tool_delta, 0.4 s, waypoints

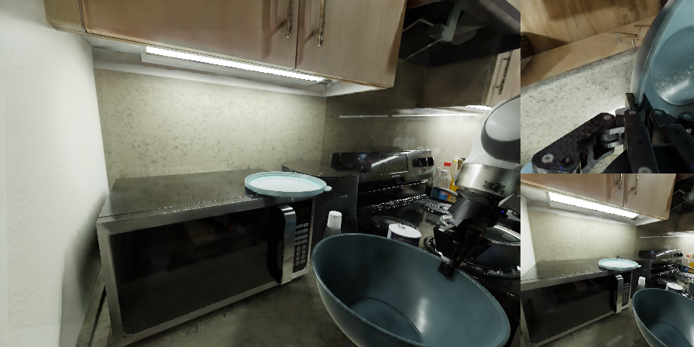R 397 274 379, -24 97 -6, -95 -25 -19, 6. Camera 440, 1 22 98, 100 -3 0

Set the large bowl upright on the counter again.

R498507539498498500494
